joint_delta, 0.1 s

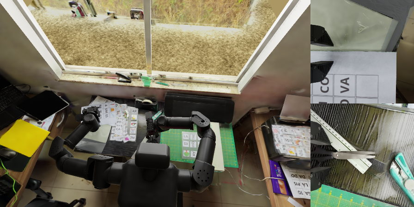R joints -83 -21 105 -101 -158 17 -70, 338 21 25, 0 0 -100, 25 -97 0, 47. L joints -27 73 -35 -106 164 -44 81, 410 476 36, 0 -1 -100, 96 28 0, 31. Camera -91 -24 1310, 50 3 -87, 8 -100 1

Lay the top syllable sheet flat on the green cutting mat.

R502501502504503504504499 L501497497501499500498499
